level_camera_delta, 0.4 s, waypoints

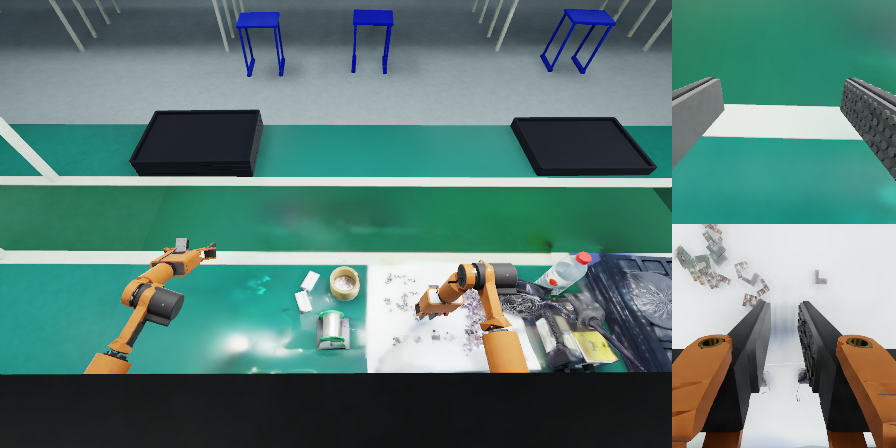R 258 895 329, 0 99 12, 100 0 0, 19. L -397 798 502, -1 66 75, 100 -1 1, 72. Base. Camera 925, 0 81 59, 100 0 0

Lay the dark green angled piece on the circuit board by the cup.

R529507527485502500501 L500500500500500500500 B500500501
